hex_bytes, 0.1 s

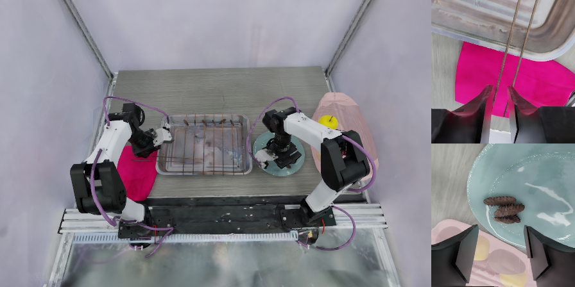R 278 879 402, 14 97 -20, -53 24 81, 60. L -287 848 410, 24 97 10, 28 3 -96, 17. Camera 941, -1 88 47, 100 1 0

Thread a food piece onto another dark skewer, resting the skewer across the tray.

8017FC8048008008004DE7E37F87FB7E37F8849CBC
